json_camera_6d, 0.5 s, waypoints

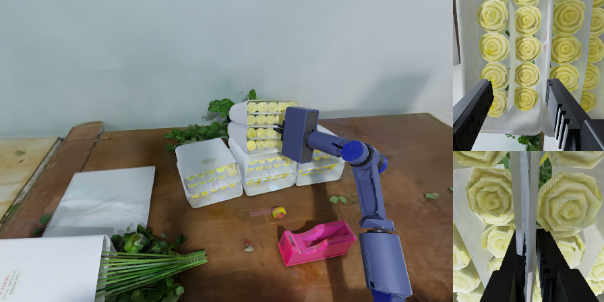R 169 -79 717, -38 -29 88, -2 95 30, 7. L -562 293 472, 100 7 6, -10 75 65, 34. Base. Camera 674, 1 -74 -67
{"right": {"position": [0.169, -0.079, 0.717], "rotation": [0.925, -0.097, 0.367, -0.020, 0.953, 0.302], "gripper": 0.007}, "left": {"position": [-0.562, 0.293, 0.472], "rotation": [0.001, 0.654, -0.756, -0.098, 0.753, 0.651], "gripper": 0.034}, "base": [0.000, 0.000, 0.000]}

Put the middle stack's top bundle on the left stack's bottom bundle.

{"right": {"position": [0.169, -0.079, 0.717], "rotation": [0.925, -0.095, 0.369, -0.023, 0.953, 0.301], "gripper": 0.000}, "left": {"position": [-0.568, 0.292, 0.462], "rotation": [0.002, 0.654, -0.756, -0.101, 0.752, 0.651], "gripper": 0.034}, "base": [0.000, 0.000, 0.001]}
